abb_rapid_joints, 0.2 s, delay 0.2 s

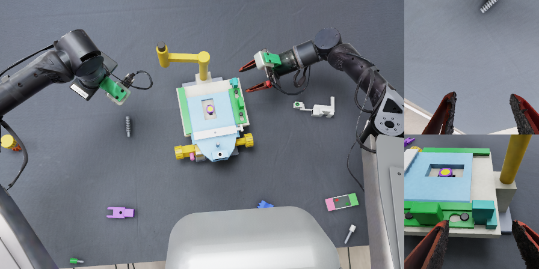R joints 24 161 -142 58 -71 -99, 558 -122 126, -11 87 -48, 99 12 -2, 55. L joints -43 145 -88 12 90 73, 543 267 229, 18 13 -98, -74 67 -5, 51. Camera 169 47 1035, 26 -3 -97, -10 -99 0
T_ROB_R: MoveAbsJ [23.5,161.1,-141.6,58.4,-70.7,-98.6], vmax, fine, tool0;
T_ROB_R: g_MoveTo 54.6;
T_ROB_L: MoveAbsJ [-43.2,144.9,-87.9,12.2,90.4,73.5], vmax, fine, tool0;
T_ROB_L: g_MoveTo 50.6;

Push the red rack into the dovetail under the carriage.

T_ROB_R: MoveAbsJ [25.5,159.2,-139.3,58.7,-70.8,-96.4], vmax, fine, tool0;
T_ROB_R: g_MoveTo 55.6;
T_ROB_L: g_MoveTo 49.8;
